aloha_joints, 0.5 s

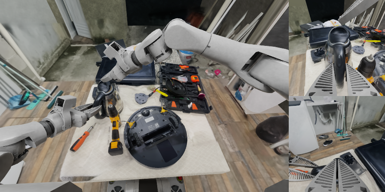R joints 18 -30 -71 -110 81 -53 -9, 498 222 259, 25 72 -64, 94 -34 -2, 2. L joints 98 21 -31 -152 -24 51 -24, 407 269 152, 77 -29 -57, -35 -94 0, 34. Base. Head 0 49. Camera 47 25 650, 66 -1 -76, -1 -100 1
[1.710, 0.360, -0.545, -2.649, -0.420, 0.892, -0.416, 0.28, 0.320, -0.518, -1.240, -1.917, 1.419, -0.922, -0.155, 0.01, 0.000, 0.000, 0.000, 0.000, 0.862]

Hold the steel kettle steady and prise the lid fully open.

[1.710, 0.360, -0.545, -2.649, -0.420, 0.892, -0.416, 0.23, 0.284, -0.559, -1.278, -1.692, 1.264, -0.746, 0.178, 0.03, 0.000, 0.000, 0.000, 0.000, 0.862]
